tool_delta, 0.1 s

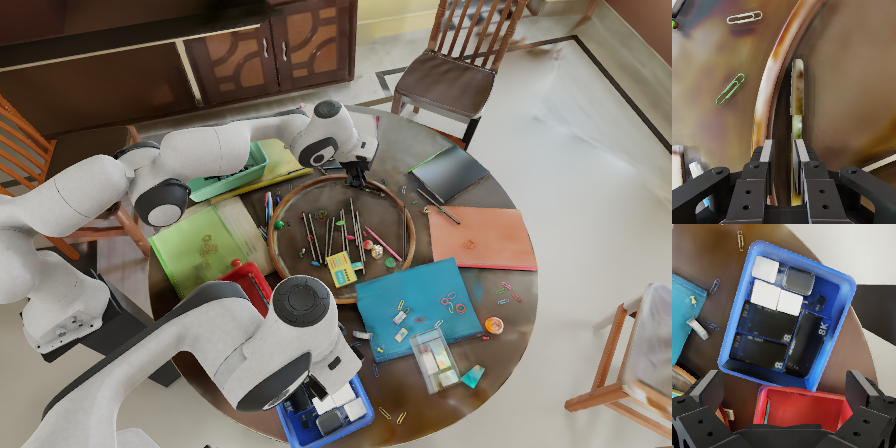R -42 805 180, 0 100 0, -73 0 -69, 85. L 81 1052 797, 31 95 6, -33 16 -93, 15. Camera 1122, 0 86 51, 100 0 0

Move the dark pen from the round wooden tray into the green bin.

L500498502501500500499
